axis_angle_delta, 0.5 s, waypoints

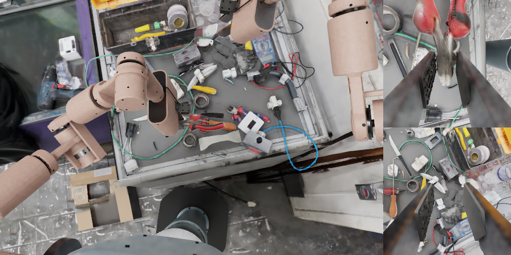R 626 -64 308, 17 44 -88, 99 -6 16, 32. L 392 43 138, -10 -22 -97, -97 -17 14, 22. Camera 187 -58 949, 23 7 -97, 12 -99 -5

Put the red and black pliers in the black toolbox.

right position: -0.2 0.3 -0.1; rotation: -0.07 0.88 0.48 0.6; gripper: 3.2
left position: 5.5 2.0 4.4; rotation: 0.00 0.00 -1.00 6.9; gripper: 0.0
